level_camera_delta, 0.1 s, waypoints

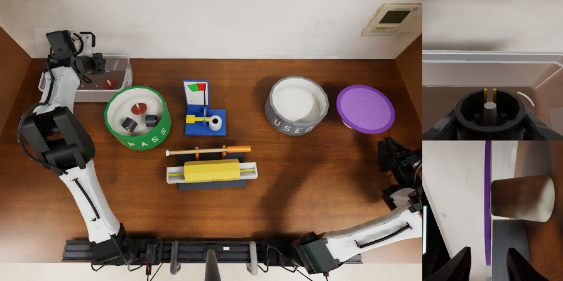R 577 699 288, -26 0 97, 0 100 0, 30. L -417 655 594, -1 67 74, 100 0 2, 44. Camera 785, 0 92 39, 100 0 0

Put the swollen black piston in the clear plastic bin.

R500500500500500501501 L501538505495496499488
